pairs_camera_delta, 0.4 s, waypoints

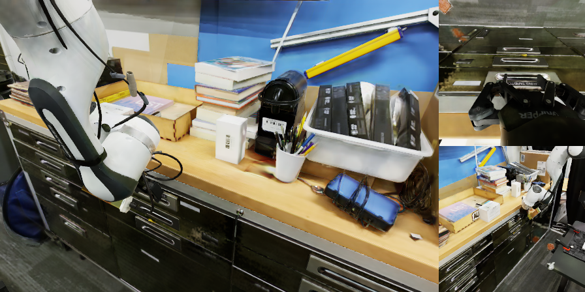R -215 149 759, 18 63 75, -87 -26 43, 80. Camera 730, 4 -88 -47

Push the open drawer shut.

position x=+8 y=-12 z=+12 rotation rx=+0.7 ry=+0.2 rz=-0.1 grip=-1
